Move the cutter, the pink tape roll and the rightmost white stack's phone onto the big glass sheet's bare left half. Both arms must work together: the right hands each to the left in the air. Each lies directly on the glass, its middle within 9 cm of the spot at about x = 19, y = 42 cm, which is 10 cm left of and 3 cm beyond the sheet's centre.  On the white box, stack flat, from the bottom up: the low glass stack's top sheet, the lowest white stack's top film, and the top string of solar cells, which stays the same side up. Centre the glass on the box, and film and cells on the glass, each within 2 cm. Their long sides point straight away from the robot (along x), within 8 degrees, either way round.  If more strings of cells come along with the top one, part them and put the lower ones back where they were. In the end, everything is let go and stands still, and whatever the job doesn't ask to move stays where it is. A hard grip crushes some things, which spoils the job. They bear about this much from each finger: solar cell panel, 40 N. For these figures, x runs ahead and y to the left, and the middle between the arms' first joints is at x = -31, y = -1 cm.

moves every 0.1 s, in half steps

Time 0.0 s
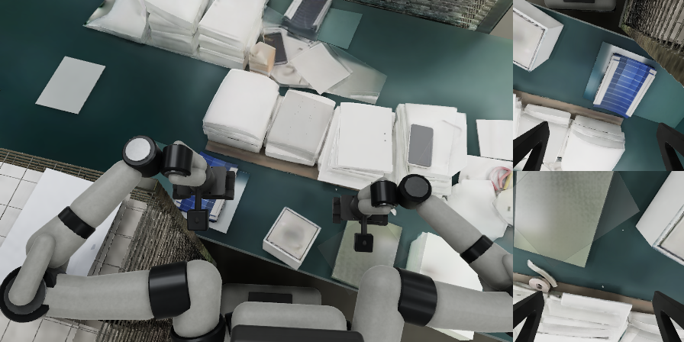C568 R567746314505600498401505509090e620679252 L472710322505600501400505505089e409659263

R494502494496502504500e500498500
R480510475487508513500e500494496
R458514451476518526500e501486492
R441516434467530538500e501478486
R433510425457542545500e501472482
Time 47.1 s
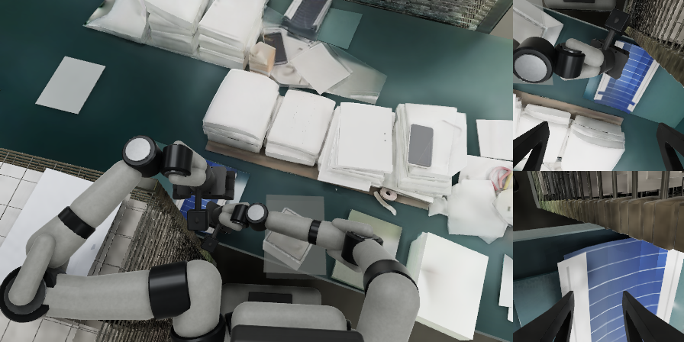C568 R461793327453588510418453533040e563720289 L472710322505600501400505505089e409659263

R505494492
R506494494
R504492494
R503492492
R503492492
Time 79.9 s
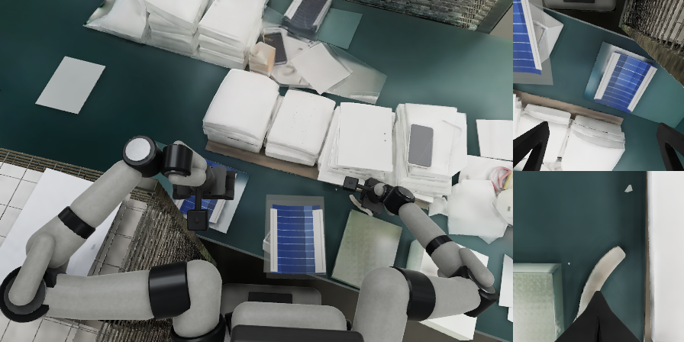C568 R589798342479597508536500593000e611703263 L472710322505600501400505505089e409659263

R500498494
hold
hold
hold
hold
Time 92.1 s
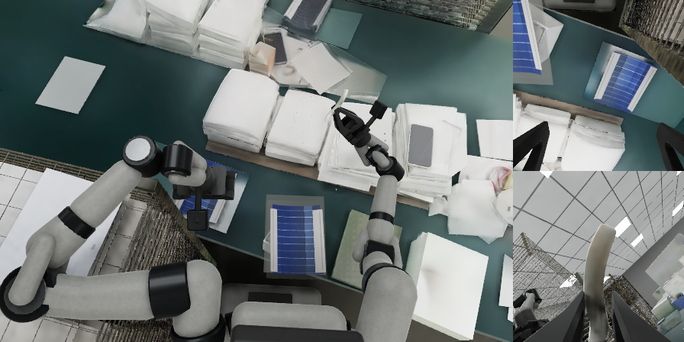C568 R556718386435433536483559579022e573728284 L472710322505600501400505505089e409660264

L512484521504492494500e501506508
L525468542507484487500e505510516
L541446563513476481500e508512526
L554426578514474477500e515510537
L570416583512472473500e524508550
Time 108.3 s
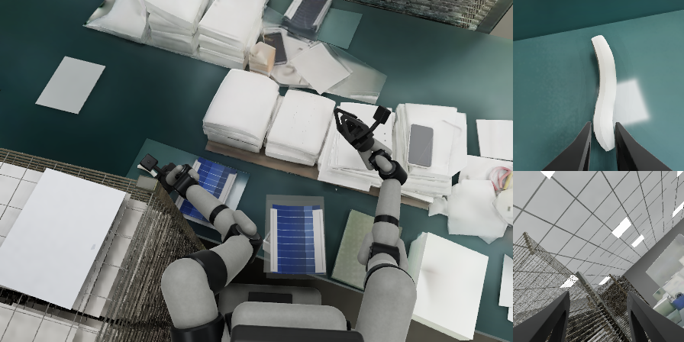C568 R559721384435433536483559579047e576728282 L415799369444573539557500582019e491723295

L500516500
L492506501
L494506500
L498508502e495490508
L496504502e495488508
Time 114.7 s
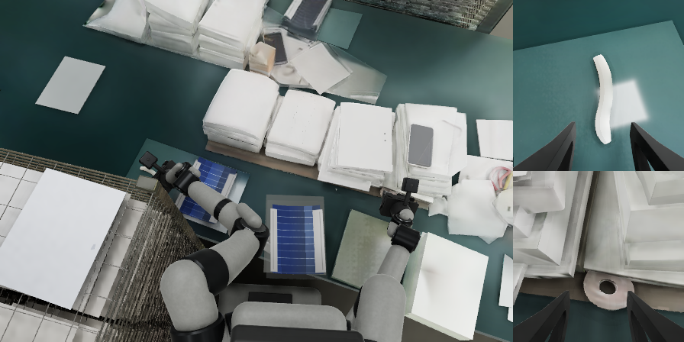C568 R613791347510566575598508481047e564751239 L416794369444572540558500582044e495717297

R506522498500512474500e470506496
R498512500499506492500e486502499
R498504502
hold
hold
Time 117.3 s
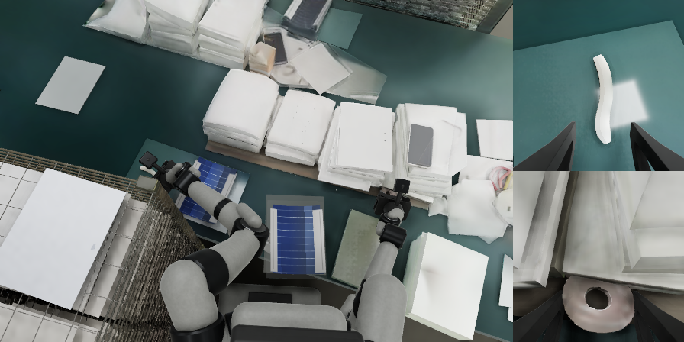C568 R615802351518565574597501476052e562751244 L416794369444572540558500582045e495717297

R500502500500500500460
R500502500500500500460
R500502500500500500460
R500500500500500500460
R501498492
R501498488
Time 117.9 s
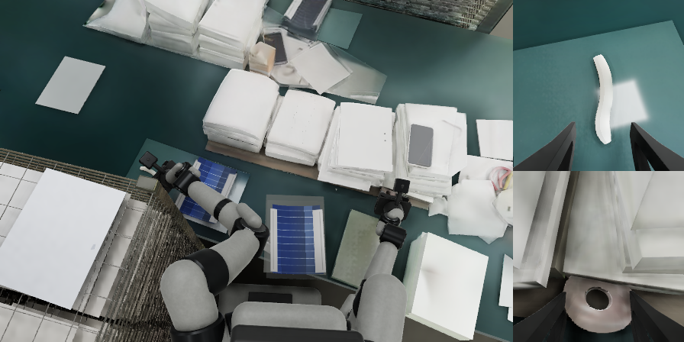C568 R615802351518565574597501476049e562751244 L416794369444572540558500582045e495717297

R501496484
R503496482
R505496484
R505494486
R501494490
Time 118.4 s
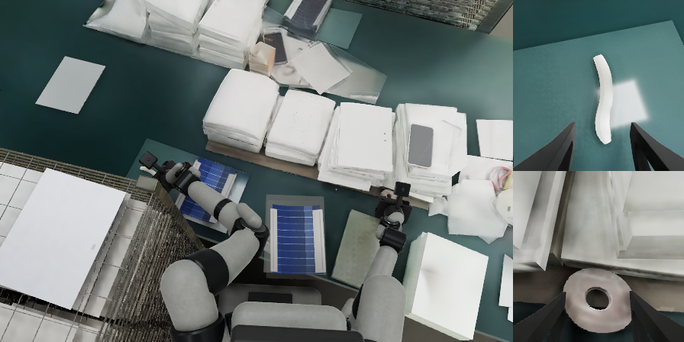C568 R615802348518565574597500476049e561752241 L416794369444572540558500582045e495717297

R502484494
R502474496
R502468500
R504480500
R502494498
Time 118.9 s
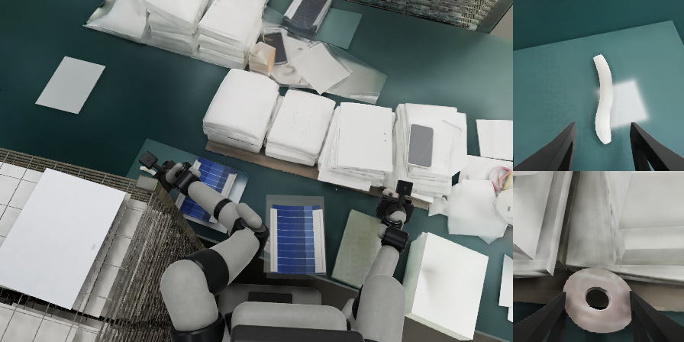C568 R615797348518565574597500476049e561752240 L416794369444572540558500582045e495717297

R502498496
R502498496
R502498496
R502496498
R502498498
hold
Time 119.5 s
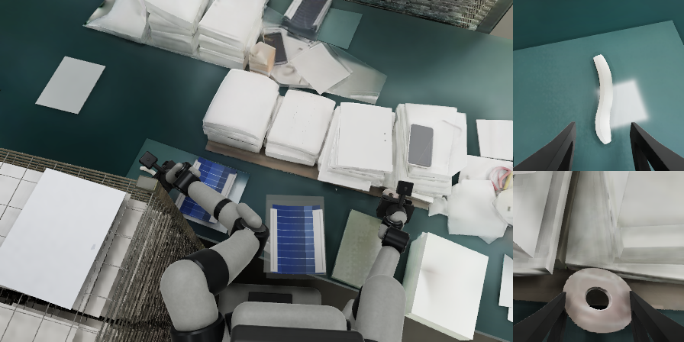C568 R615797347518565574597501476049e561752239 L416794369444572540558500582045e495717297

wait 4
R498490494500498506490e503500492
R484468477505490520490e512500469
R463436461510478531490e520496444
R436418448511468535490e525494432
R418420452508464533490e524490436
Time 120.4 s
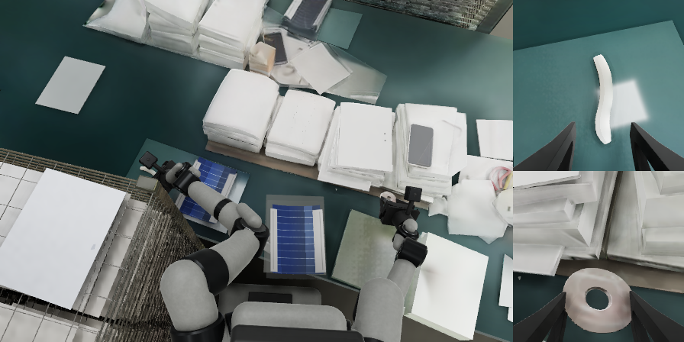C568 R605783340490560579597525494049e564751230 L416794369444572540558500582045e495717297

R431446467506472524490e517492457
R469482484501488508490e507496481
R494500494
R500504498
hold
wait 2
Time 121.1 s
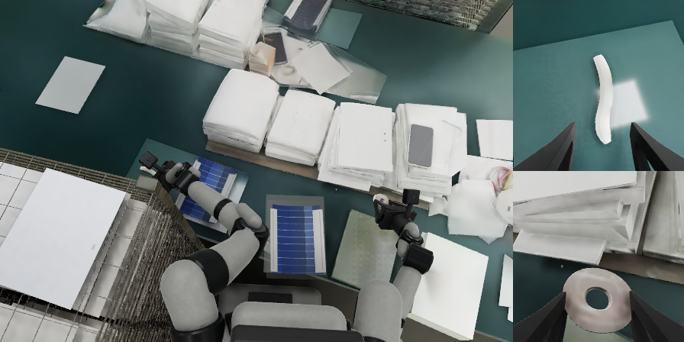C568 R599778337479557579595531503049e566751226 L416794369444572540558500582045e495717297

hold
hold
R479490522507496514490e495504518
R425450575523484548490e488508563
R359378636546466585490e480506618
R331298658565452600490e475496650
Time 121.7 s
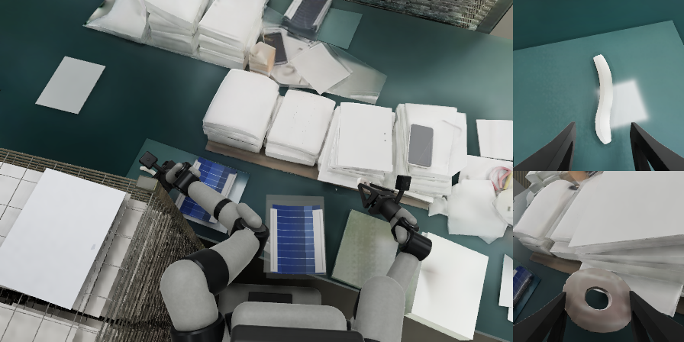C568 R585770348454536581580558519049e565751236 L416794369444572540558500582045e495717297

R351268629566452590490e472484644
R405320577546466561490e479482602
R460416531520486527490e489490547
R494484506505498508490
R500504500
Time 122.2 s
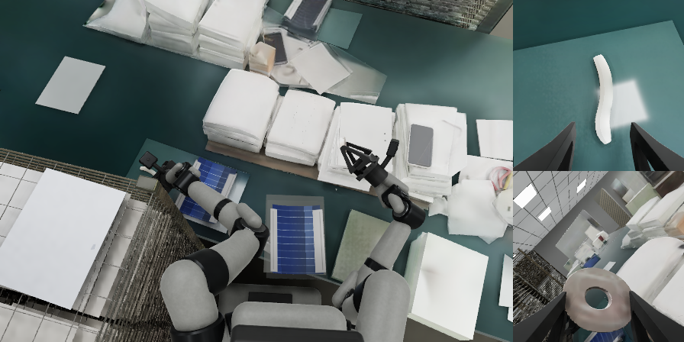C568 R563735366430484570540572556049e561749256 L416794369444572540558500582045e495717297

hold
hold
hold
R500500506e500498504
R497504518501500508490e495496514
R490508535501500514490e488492529
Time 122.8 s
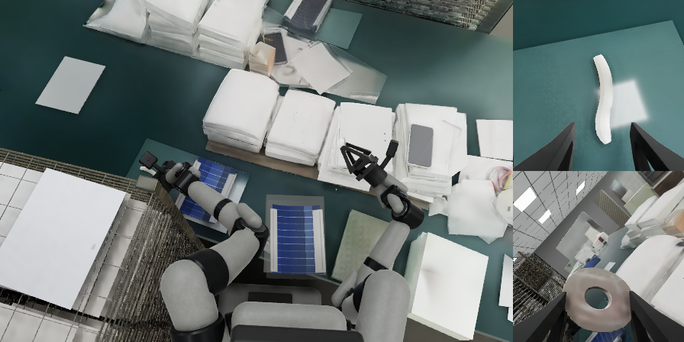C568 R564738367431484571539574555049e560749257 L416794369444572540558500582045e495717297

R474504552503498520490e479486546
R458502565506496524490e472480558
R443502572504492528490e468474564
R421498574504490528490e465468569
R401490573506486528490e463462569
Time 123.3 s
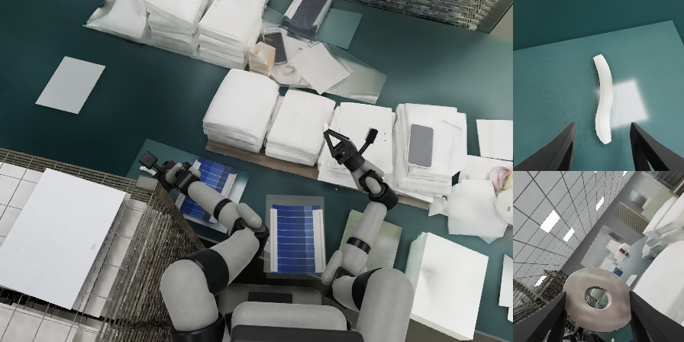C568 R551742383433467567517580557049e553743271 L416794369444572540558500582045e495717297

R383480568506484528490e461458569
R372474559504482524490e462454563
R367466548506480522490e464454557
R372464533505480518490e467456550
R387464522505482514490e471460540
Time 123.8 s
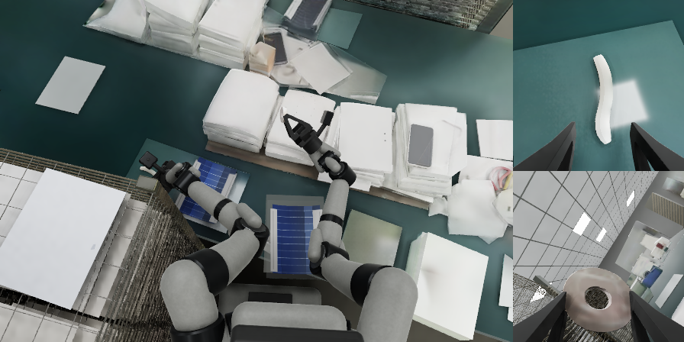C568 R520738395432453555492580559049e545733284 L416794369444572540558500582045e495717297

R413468514505486510490e478468530
R446476508502490506490e487480519
R478486504e494492506
R492492501
R496496500
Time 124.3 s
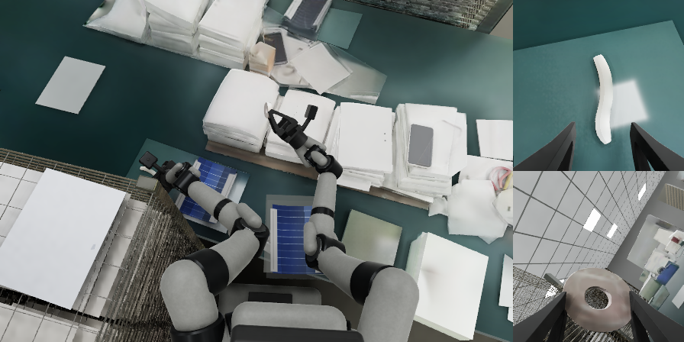C568 R511735396431449551486579559049e542729288 L416794369444572540558500582045e495717297

R496496500
R496496500
R498498500
hold
R498496500
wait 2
L502500500502498496500e500496502
L512498501501494486500e499486508
L530496502502490472500e499468516
L550478521507488459500e502450526
L579464537512486447500e502434528
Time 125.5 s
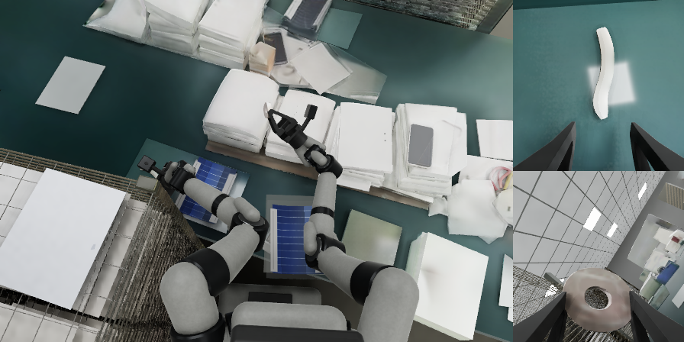C568 R510735396430449551486579559049e542729288 L420795366454582536551491586045e495713299

L612450548516488437500e506422528
L638430558519494428500e510414523
L663406571525500424500e511408519
L680378577529504422500e515404511
L690350577533512424500e518406505
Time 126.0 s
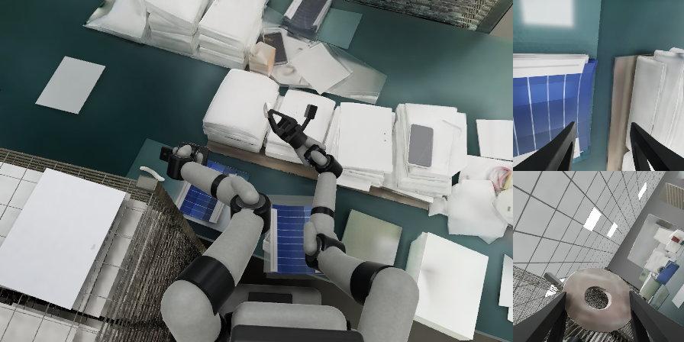C568 R510735396430449551486579559049e542729288 L456780377509588547526452584045e497693305

L687328569535518427500e520410497
L672322554535520433500e519418491
L653328537534520441500e519428487
L624346523529518452500e517442485
L591376514524516464500e513456487
